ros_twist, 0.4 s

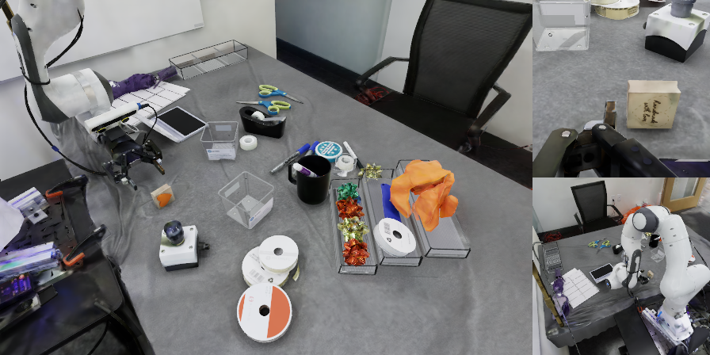R 345 -32 60, 16 -93 -34, -99 -16 0, 75. Camera 267 -716 612, 39 62 -68, 82 -58 -5

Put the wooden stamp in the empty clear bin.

twist: {linear: {x: 0.007, y: -0.040, z: -0.028}, angular: {x: 0.00, y: 0.00, z: 0.00}}
gripper: {position: 0.075}
